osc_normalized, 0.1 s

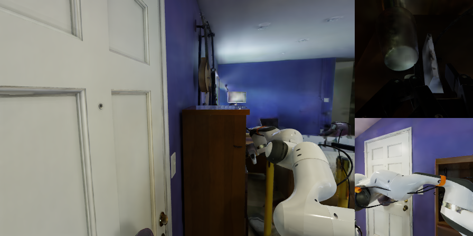R 677 462 -360, -27 89 -37, 96 29 0, 40. Camera -619 115 106, 87 47 -13, 47 -88 -3

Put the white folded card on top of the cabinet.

[0.000, 0.000, 0.000, 0.000, 0.000, 0.000, 0.10]
